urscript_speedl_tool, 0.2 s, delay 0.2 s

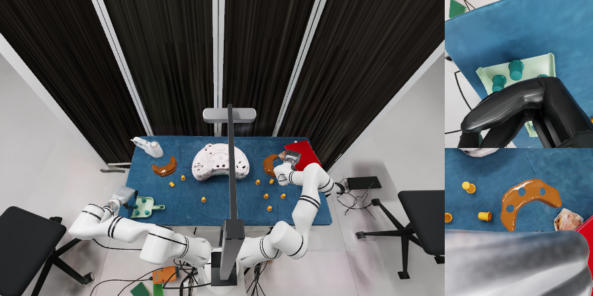R 391 1153 683, -24 96 13, 43 -1 90, 64, tips -18 84 131, -30 136 144, -35 81 101, -52 80 94, -58 82 63. L -463 1208 463, 25 97 -6, 30 -1 95, 41, tips 10 88 128, 24 122 147, 29 81 92, 42 77 76, 60 72 74. Camera 1278, 2 83 56, 100 -2 0

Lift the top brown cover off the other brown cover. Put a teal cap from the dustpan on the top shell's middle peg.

speedl(in_tool([0.016, -0.024, 0.076, 0.15, -0.16, 0.31]), a=5) # right
rq_move(102) # right
set_thumb([0.000, 0.000, 0.000]) # right
set_index([0.000, 0.000, 0.000]) # right
set_middle([0.000, 0.000, 0.000]) # right
set_ring([0.000, 0.000, 0.000]) # right
set_little([0.000, 0.000, 0.000]) # right
speedl(in_tool([0.002, 0.001, -0.004, 0.00, 0.00, 0.00]), a=5) # left
rq_move(155) # left
set_thumb([0.000, 0.000, 0.000]) # left
set_index([0.000, 0.000, 0.000]) # left
set_middle([0.000, 0.000, 0.000]) # left
set_ring([0.000, 0.000, 0.000]) # left
set_little([0.000, 0.000, 0.000]) # left
